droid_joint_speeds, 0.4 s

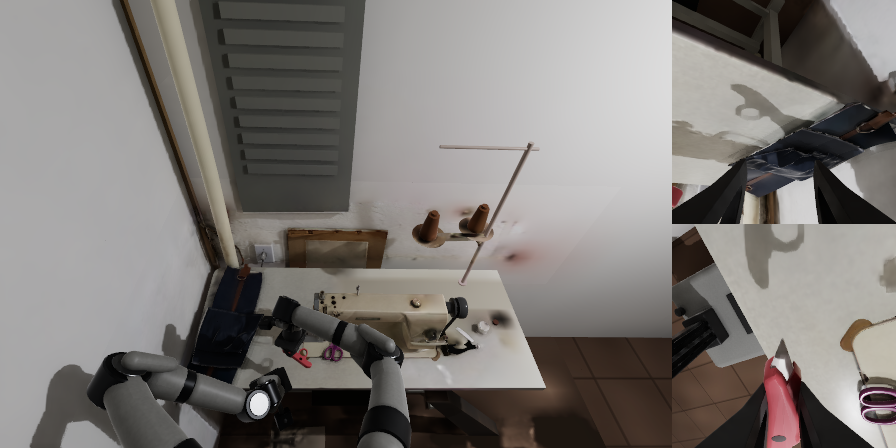R joints -58 6 -63 -85 29 89 -40, 401 53 126, -17 8 -98, 89 -40 -19, 17. L joints -88 44 -116 -134 -46 41 -70, 293 115 138, 36 30 -88, -52 85 8, 41. Camera -100 -53 1207, 71 -3 -71, 0 -100 3

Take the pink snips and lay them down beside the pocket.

[0.02, -0.24, 0.26, 0.78, 1.92, -0.14, 1.91, 0.99, 0.10, -1.17, 0.60, 0.87, 0.52, 0.28, -0.93, 0.53]
